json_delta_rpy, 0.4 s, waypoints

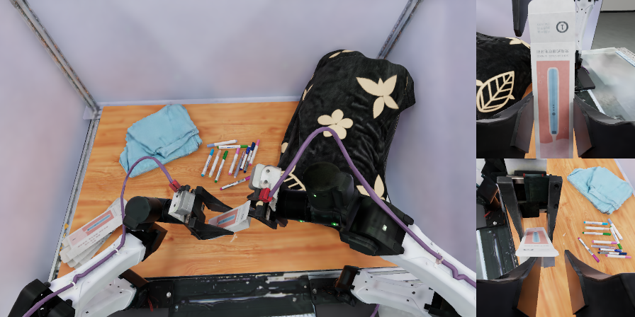R 158 -13 351, 27 87 -41, 96 -24 12, 29. L 144 30 274, -16 -98 15, -99 16 2, 47. Camera -34 21 902, 49 -2 -87, -2 -100 1

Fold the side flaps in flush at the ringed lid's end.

{"right": {"position": {"x": -11.8, "y": -15.4, "z": 3.5}, "rotation": {"roll": -0.7, "pitch": 5.5, "yaw": -0.9}, "grip": 0.32}, "left": {"position": {"x": 0.7, "y": 0.1, "z": -0.3}, "rotation": {"roll": 0.0, "pitch": -0.2, "yaw": 0.0}, "grip": 0.42}}
